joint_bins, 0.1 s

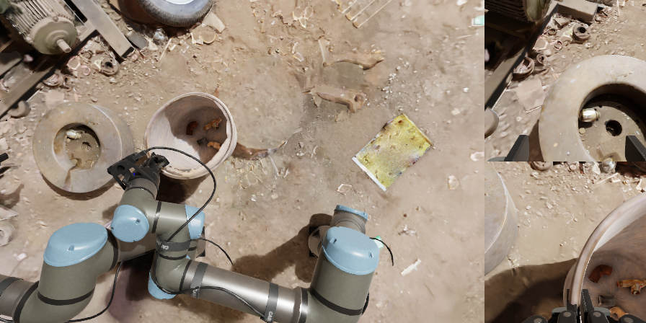R joints -15 -112 -72 -70 69 42, 405 332 324, 44 17 -88, 47 -88 6, 7. L joints -16 -115 -63 -100 57 103, 439 843 328, 50 -28 -82, -46 -89 3, 87. Camera 451 17 1110, -8 4 -100, -1 -100 -4

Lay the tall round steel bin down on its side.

127 129 127 129 129 127 0 128 128 128 128 128 128 254
